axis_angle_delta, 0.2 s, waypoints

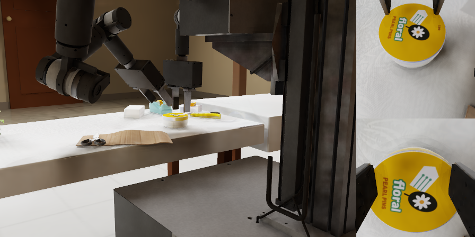R 385 -69 63, 3 0 -100, -100 -9 -3, 51. L 375 23 98, 5 -67 -74, -100 -8 0, 86. Camera -644 644 265, 81 -55 -19, -56 -83 0

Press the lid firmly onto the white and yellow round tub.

right position: -0.1 0.8 -0.1; rotation: -0.10 1.00 -0.01 0.7; gripper: 0.9
left position: 0.0 0.0 0.0; rotation: -0.04 0.56 0.82 0.1; gripper: 8.6
